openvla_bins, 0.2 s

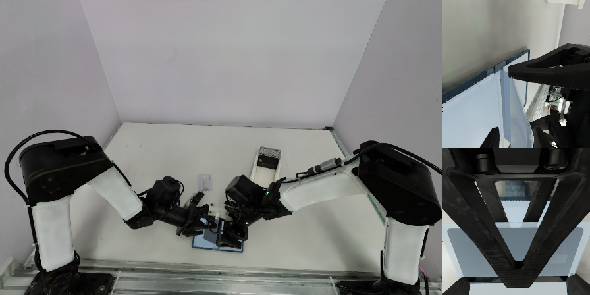R 1 261 681, -57 59 57, 10 -64 76, 84. L -36 251 677, 88 42 24, 47 -65 -60, 30. Camera 664, 2 -76 -65

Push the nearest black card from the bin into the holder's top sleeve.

129 128 127 128 128 128 210 128 128 128 128 128 128 82
